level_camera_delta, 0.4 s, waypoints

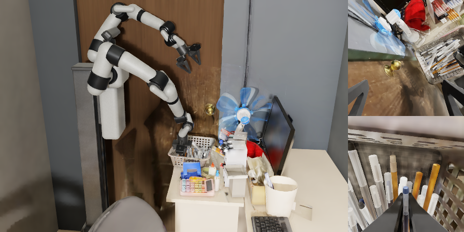R 44 882 1758, -1 100 0, -99 -1 15, 6. L 108 417 1895, 56 83 -7, -60 34 -72, 89. Camera 909, 0 34 94, 100 0 0

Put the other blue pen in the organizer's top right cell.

R500491502500500499498 L500500500
